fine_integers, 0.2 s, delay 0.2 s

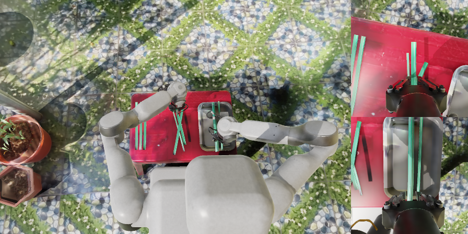R 320 -171 88, -1 0 -100, 4 -100 0, 28. L 505 54 53, 0 0 -100, 23 -97 0, 13. Camera 47 56 1433, 29 0 -96, -2 -100 -1
32002,-17063,8796,31404,706,-97,2836,50476,5410,5342,-31164,-3609,-2,1335

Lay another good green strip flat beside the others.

32012,-17058,8797,31398,704,-101,2819,50203,8048,5307,-31234,-3070,10,620
